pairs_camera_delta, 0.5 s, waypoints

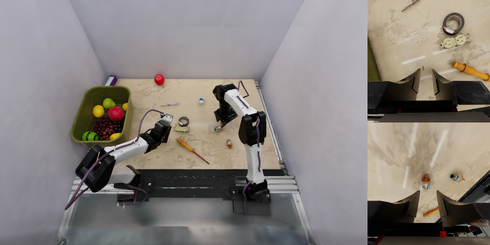R 227 1 1027, 25 57 79, 38 69 -62, 51. L -123 70 993, 11 -26 96, 95 30 -3, 29. Camera 953, 1 -52 -86

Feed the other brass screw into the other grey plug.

R: rotation rx=+0.1 ry=-0.2 rz=+0.0 grip=+1 | L: position x=-21 y=+7 z=+12 rotation rx=-1.6 ry=+0.9 rz=-10.7 grip=-5
